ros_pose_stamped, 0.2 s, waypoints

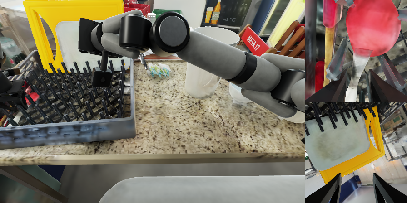R 469 217 263, 70 56 -45, -39 82 41, 44. L 427 521 54, 1 1 -100, 32 -95 0, 30. Base. Camera 63 60 447, 71 -1 -71, -1 -100 1
right_pose: {position: {x: 0.4691, y: 0.2166, z: 0.2630}, orientation: {x: -0.085, y: 0.847, z: 0.284, w: 0.441}}
right_gripper: {position: 0.0442}
left_pose: {position: {x: 0.4268, y: 0.5213, z: 0.0536}, orientation: {x: -0.987, y: -0.160, z: -0.006, w: 0.003}}
left_gripper: {position: 0.0297}
base: {forward: 0.0000, left: 0.0000, turn_left: 0.000}

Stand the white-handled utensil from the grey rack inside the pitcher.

right_pose: {position: {x: 0.4690, y: 0.2166, z: 0.2624}, orientation: {x: -0.085, y: 0.850, z: 0.284, w: 0.436}}
right_gripper: {position: 0.0453}
left_pose: {position: {x: 0.4268, y: 0.5213, z: 0.0476}, orientation: {x: -0.987, y: -0.157, z: -0.010, w: 0.005}}
left_gripper: {position: 0.0245}
base: {forward: 0.0000, left: -0.0001, turn_left: 0.000}
